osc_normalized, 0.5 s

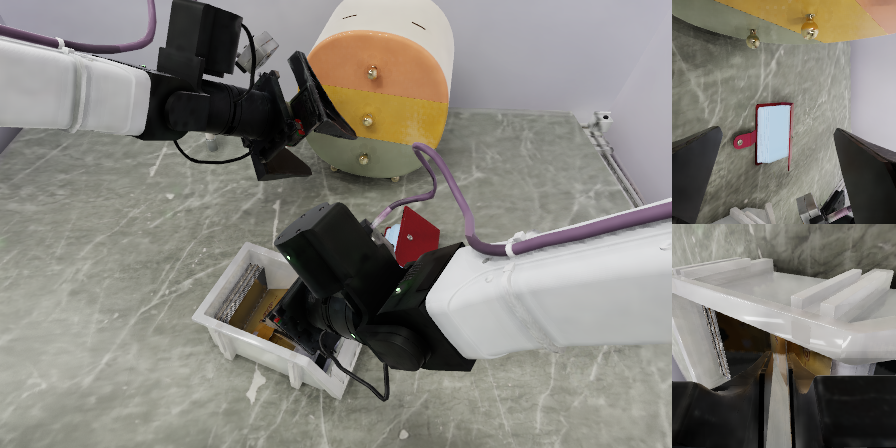R 239 40 40, 53 44 -73, -31 -70 -65, 14. L 442 -8 139, 50 -71 -49, -13 -62 77, 92. Camera -14 -20 501, 66 -1 -75, 1 -100 3

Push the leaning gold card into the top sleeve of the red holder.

[0.002, 0.000, 0.000, 0.000, 0.000, 0.000, 0.70, 0.000, 0.000, 0.000, 0.000, 0.000, 0.000, -1.00]
